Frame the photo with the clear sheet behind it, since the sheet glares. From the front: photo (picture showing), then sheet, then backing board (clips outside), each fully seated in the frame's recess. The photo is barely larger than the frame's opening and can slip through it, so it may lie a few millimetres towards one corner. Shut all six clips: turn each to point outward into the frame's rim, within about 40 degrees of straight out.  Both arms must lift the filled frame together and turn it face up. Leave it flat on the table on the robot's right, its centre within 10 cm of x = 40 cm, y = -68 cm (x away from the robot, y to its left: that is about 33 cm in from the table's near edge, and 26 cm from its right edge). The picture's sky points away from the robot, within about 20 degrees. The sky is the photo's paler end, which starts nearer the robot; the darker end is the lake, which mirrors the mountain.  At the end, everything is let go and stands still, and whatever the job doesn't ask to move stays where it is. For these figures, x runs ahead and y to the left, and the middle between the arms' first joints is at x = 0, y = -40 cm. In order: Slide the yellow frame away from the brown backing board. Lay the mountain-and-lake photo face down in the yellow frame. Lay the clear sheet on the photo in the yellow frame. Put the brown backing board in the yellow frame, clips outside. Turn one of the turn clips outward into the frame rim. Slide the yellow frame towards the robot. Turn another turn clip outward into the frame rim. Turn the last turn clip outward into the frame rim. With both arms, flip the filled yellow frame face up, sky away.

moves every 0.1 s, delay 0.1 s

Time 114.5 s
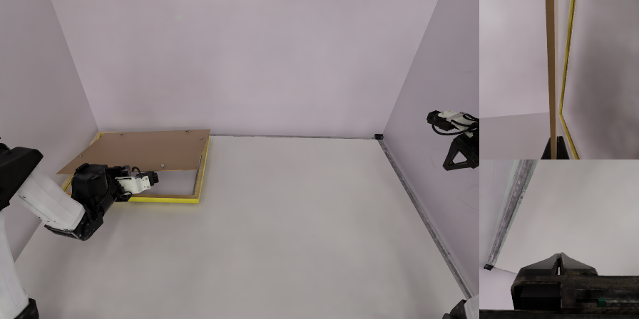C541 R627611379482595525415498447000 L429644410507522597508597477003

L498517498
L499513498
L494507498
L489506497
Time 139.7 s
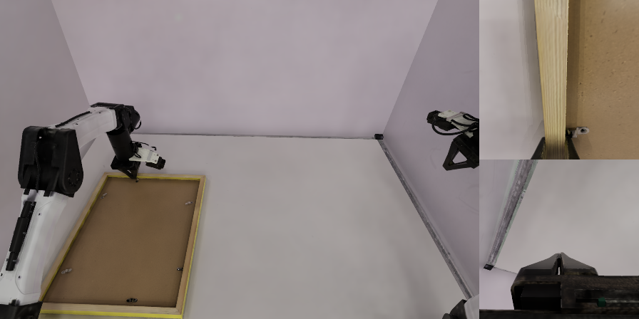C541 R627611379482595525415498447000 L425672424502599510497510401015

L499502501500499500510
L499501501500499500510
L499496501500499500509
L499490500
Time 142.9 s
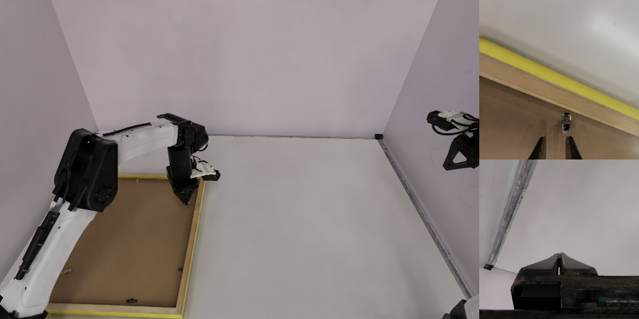C541 R627611379482595525415498447000 L470669397498600497544498410018

L505484501504498499500
L504484502504499499500
L504484502504499499500
L504484502504499499500
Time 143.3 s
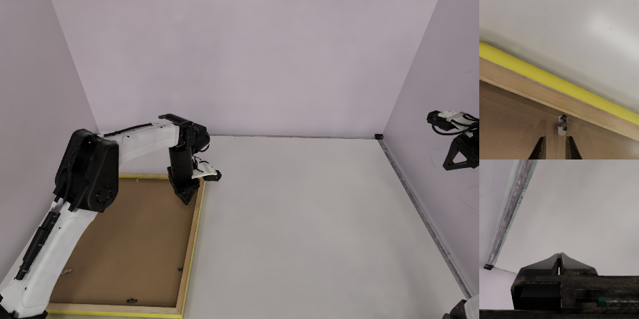C541 R627611379482595525415498447000 L470669397498600497545498411018

L504484502504499499500
L503485502503499499500
L502486502503500499500
L500491502
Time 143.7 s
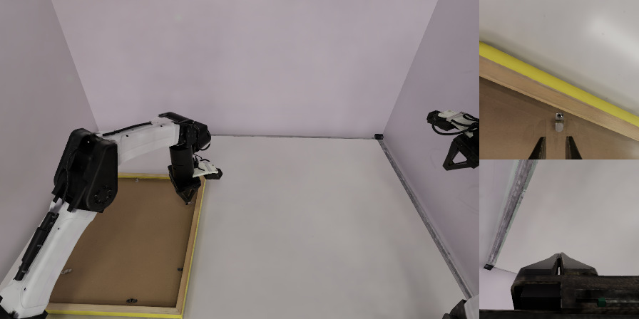C541 R627611379482595525415498447000 L471667397499600499546499411018

L499497502
L499501502
L499503501
L500503501
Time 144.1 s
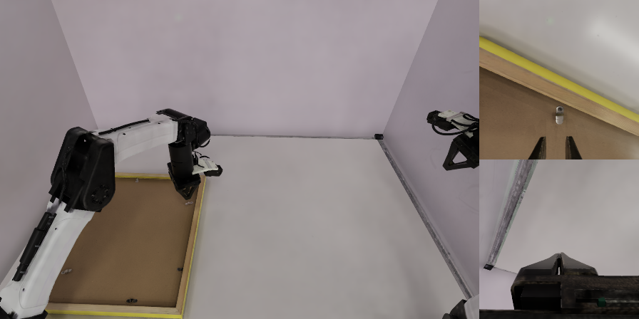C541 R627611379482595525415498447000 L472665397500600500546500411018

L501510499
L502518498
L501522497
L500525496
L501520498
L502516500
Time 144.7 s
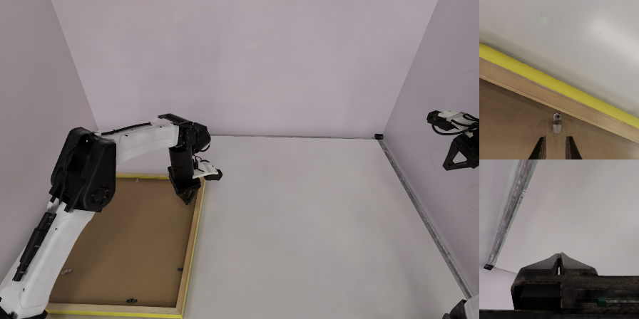C541 R627611379482595525415498447000 L471668396499600499545500411018

L501513500
L500512498
L500512497499500501487
L499512496499500501487
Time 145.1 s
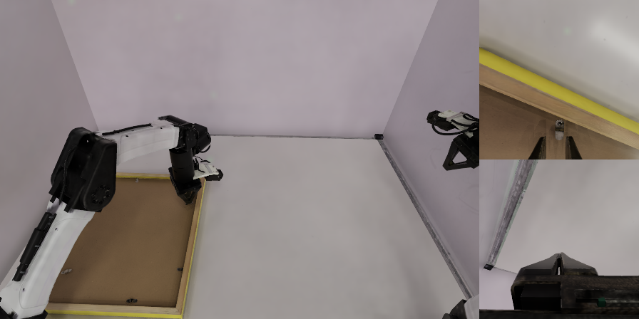C541 R627611379482595525415498447000 L472669397500600501545501411015

L499511496499500501493
L499510497
L500505499
L501503500
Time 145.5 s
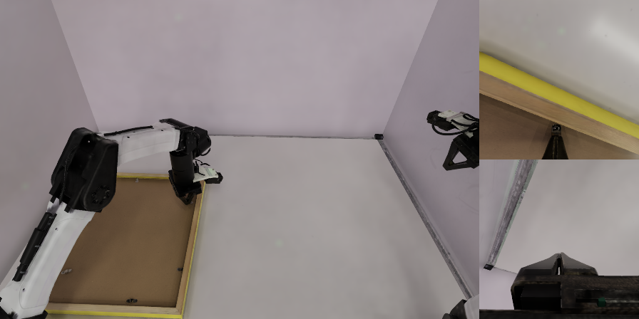C541 R627611379482595525415498447000 L472671396499600500545500411001

L501503500500492500500
L501503499500484500500
L501503499500478500500
L501503498499475500500
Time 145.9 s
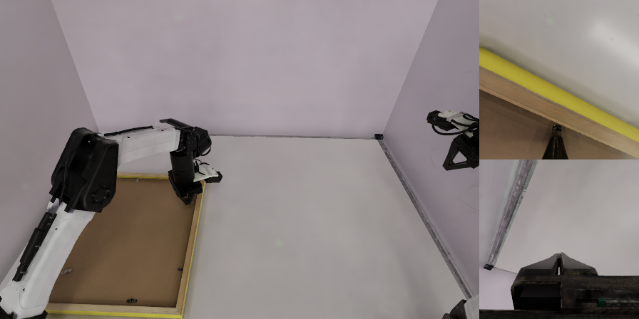C541 R627611379482595525415498447000 L472671396499600500552501415001

L501503498499473500500
L501503498499472500500
L501503498499471500500
L501503498499471500500
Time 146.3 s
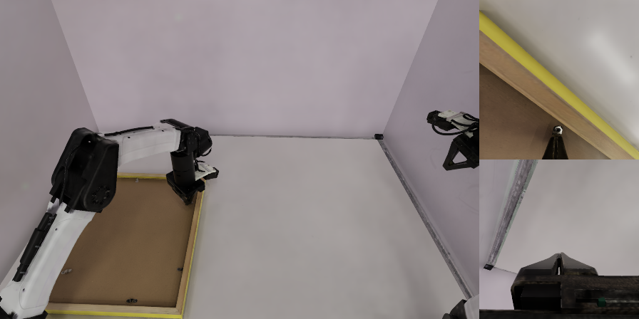C541 R627611379482595525415498447000 L472671396499600501571501430001

L501503498499471500500
L501503498499471500500
L501503498499471500500
L502503498499470500500
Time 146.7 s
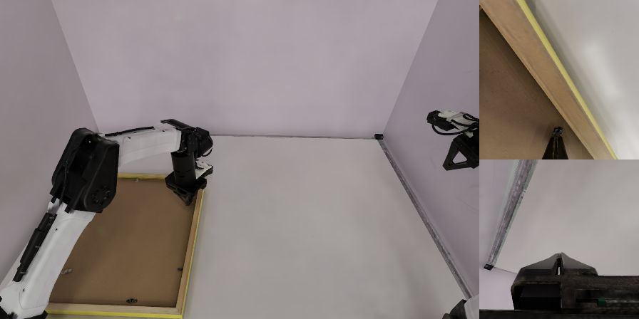C541 R627611379482595525415498447000 L471671396499600501587502451001

L502503498499470500500
L502503498499470500500
L501503499499478500500
L501503499499486500500
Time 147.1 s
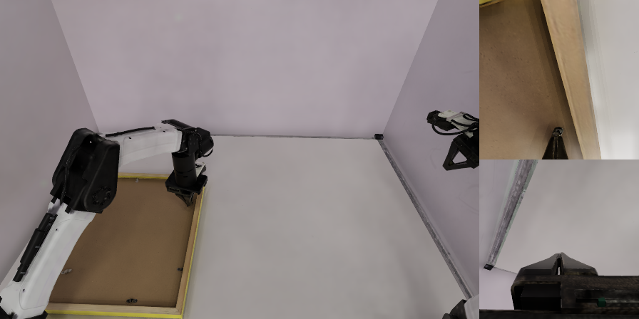C541 R627611379482595525415498447000 L471671396498600500597502476001

L499503499499493500513
L498502499499497500513
L498497499499498500509
L498491499
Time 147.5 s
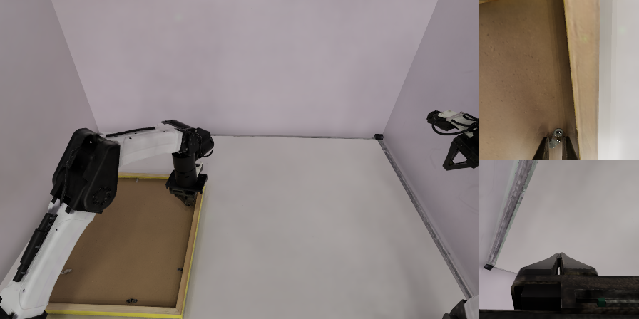C541 R627611379482595525415498447000 L471671396498600501599502484013

L499482499499499500508
L500475499499500500508
L501475500500500500506
L501479501
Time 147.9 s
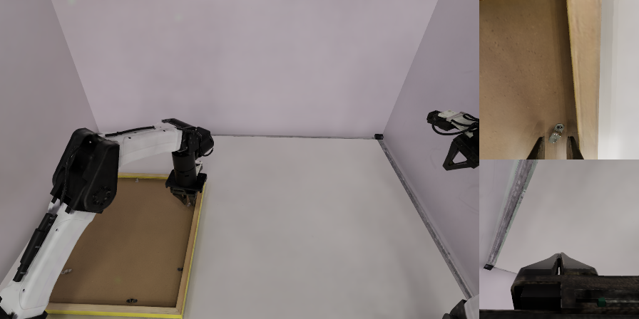C541 R627611379482595525415498447000 L471670396498600500599502484020

L500486499
L500488499
L500488501
L501489502
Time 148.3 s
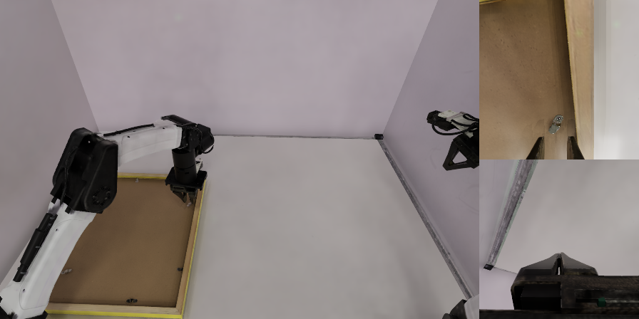C541 R627611379482595525415498447000 L471668395498600500599502484021

L500492501
L500495500
L500498500
L500498501
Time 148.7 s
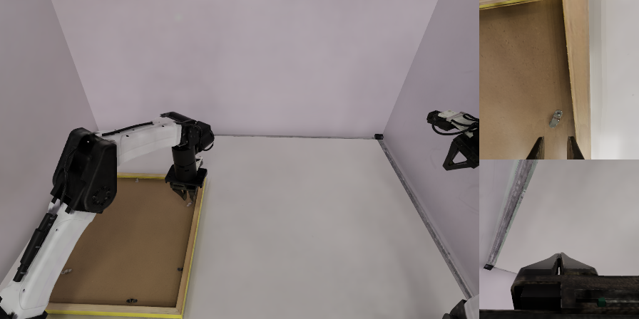C541 R627611379482595525415498447000 L471666396498600500599502484021

L500498501
L500498501
L506498497500492499533
L511498494500484499533
L511507494500485500521
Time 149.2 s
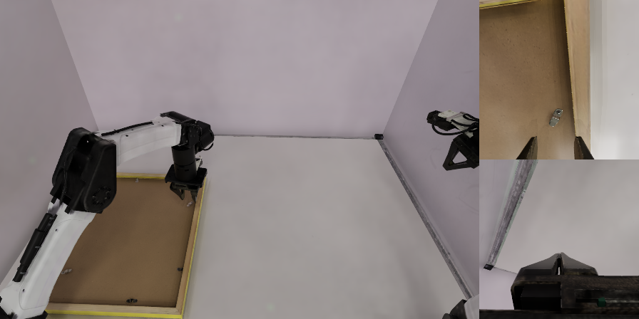C541 R627611379482595525415498447000 L471665395498600500599502487043

L509515495500490500500
L504520498500494500500
L500524499499496500500
L498523498
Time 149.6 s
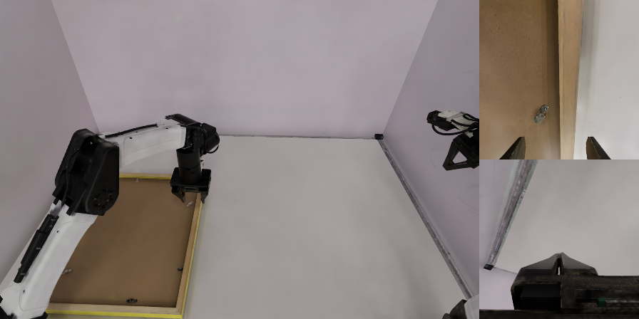C541 R627611379482595525415498447000 L475667394498600500600502496053

L499520499
L499518499
L498516498
L499517497498500501485
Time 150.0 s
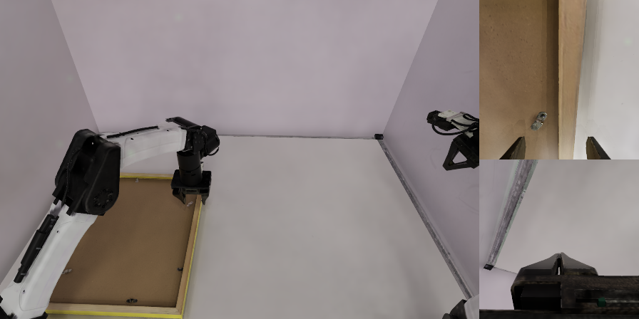C541 R627611379482595525415498447000 L475668394499600501600501498053

L501516496497500501485
L504516495497500501471
L505516496497500502480
L506516496497499502477
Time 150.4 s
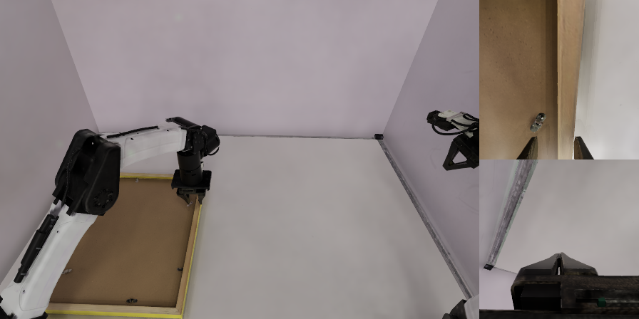C541 R627611379482595525415498447000 L475668394499600502600501498027

L507516497497500502488
L504520496496500502493
L499524495495500503500
L497526494494499503516
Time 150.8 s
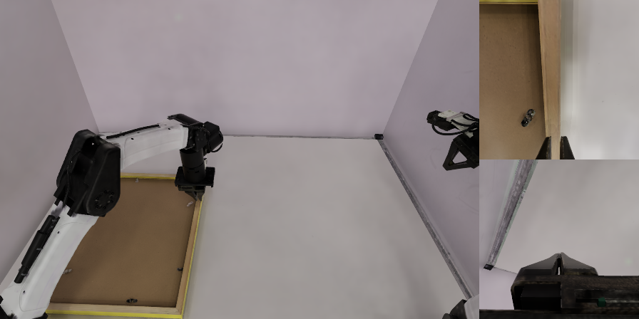C541 R627611379482595525415498447000 L478665395501600505600499498009

L496526494494499503516
L497521495495499503510
L497513495495500503500
L498499496497500502500
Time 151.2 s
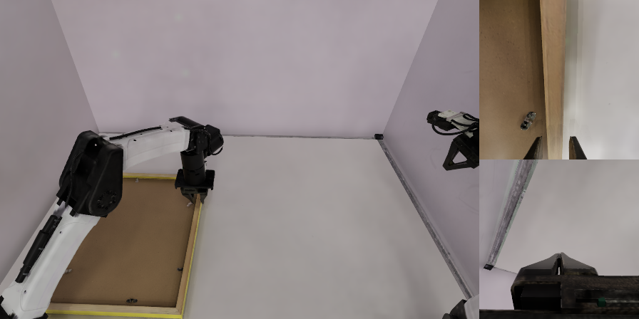C541 R627611379482595525415498447000 L477668394499600502600501498024

L500485499
L485484501499500500508
L470487503499500501508
L457491503498500501506
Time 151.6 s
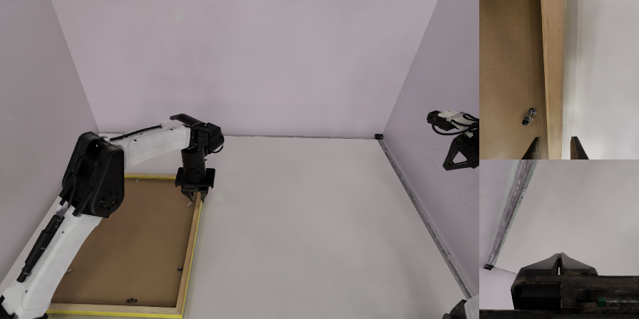C541 R627611379482595525415498447000 L477666394498600501600502498029

L448487507500500500506
L446481512502501498506
L450480513504503497500
L454483513504504497506
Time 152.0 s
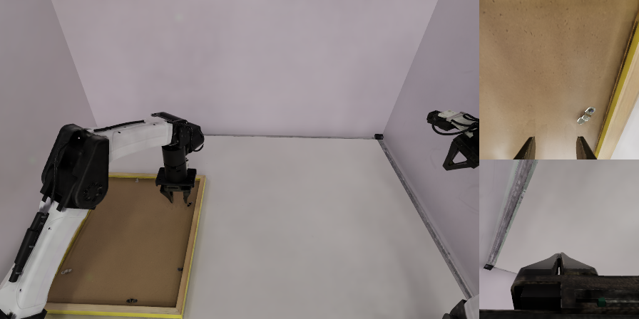C541 R627611379482595525415498447000 L462666394495600496600505501037

L454488511503504498505
L454491510503504498500
L452493509502504498506
L451492509503504498506
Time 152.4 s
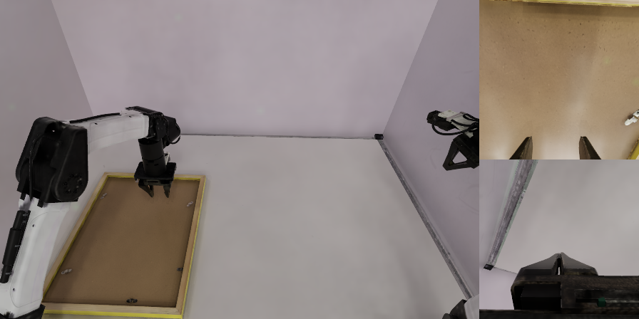C541 R627611379482595525415498447000 L448664397496600496600504502042

L452491510503504498500
L452492509503505498500
L452494509503505499500
L452495508503505499500
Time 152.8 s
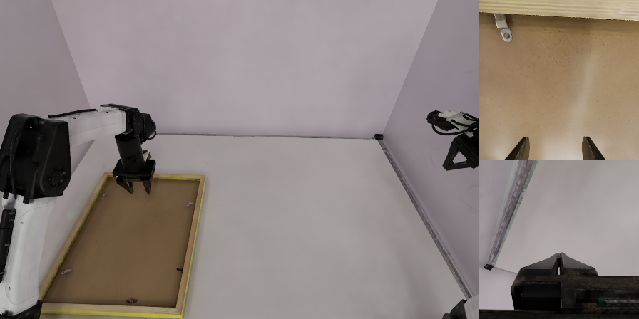C541 R627611379482595525415498447000 L433664399497600496600503502047

L452496508503505499500
L452496508503504499500
L454497507503504499500
L466497504503504499500
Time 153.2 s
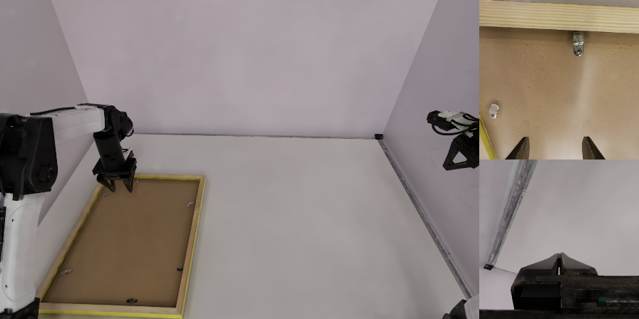C541 R627611379482595525415498447000 L419664402498600496600502502047

L472498503503505499500
L477499502502505499500
L477499502502504500500
L477499502502503500500
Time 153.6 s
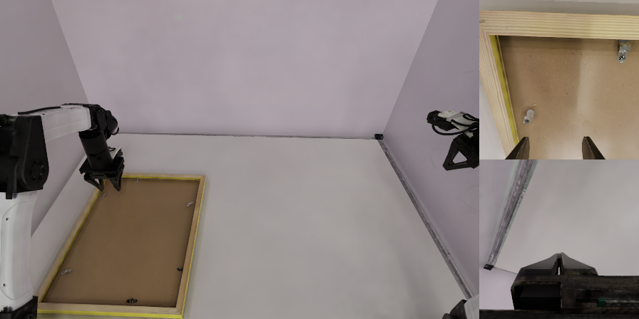C541 R627611379482595525415498447000 L411664403498600497600502500047

L479500503502503500500
L483500503502503500500
L485501503501503500500
L486501503
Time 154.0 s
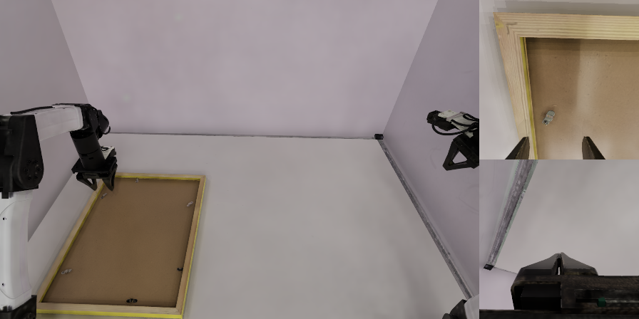C541 R627611379482595525415498447000 L406664403498600498600502500047

L485502503
L485502504
L488502504
L491502504
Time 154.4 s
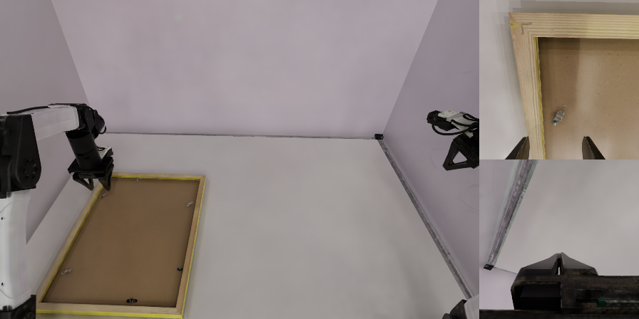C541 R627611379482595525415498447000 L403664403498600498600502499047

L493503503
L494503502
L495503502
L496504501
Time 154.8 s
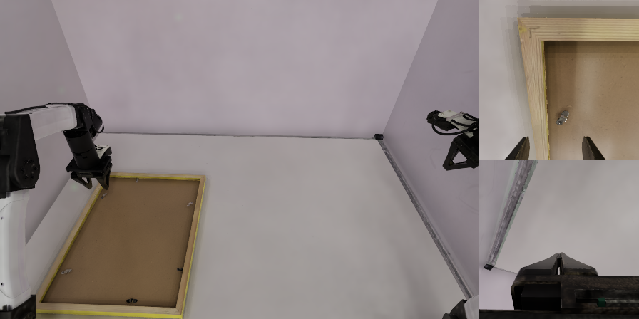C541 R627611379482595525415498447000 L402664404498600498600502498047

L498503501
L500502501
hold
hold
